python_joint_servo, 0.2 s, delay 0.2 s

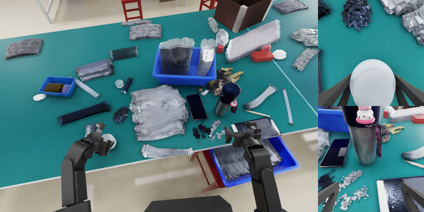R joints 2 4 -1 -112 -5 1 44, 552 -220 90, 91 2 -41, 2 -100 0, 99. L joints 11 -39 8 83 44 -39 -68, 555 400 55, 51 -28 -82, -48 -88 0, 65. Torso joints 80. Base. Camera 262 134 795, 53 0 -85, -7 -100 -4
right.servo_j([0.041, 0.074, -0.020, -1.955, -0.082, 0.011, 0.763])
right.gripper.move(0.099)
left.servo_j([0.198, -0.675, 0.132, 1.445, 0.772, -0.677, -1.182])
left.gripper.move(0.065)
torso.move(0.080)
base.move(0.000, 0.000, 0.000)

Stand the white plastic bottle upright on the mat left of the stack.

left.servo_j([0.195, -0.668, 0.129, 1.440, 0.769, -0.677, -1.182])
left.gripper.move(0.052)
base.move(0.000, 0.000, -0.001)
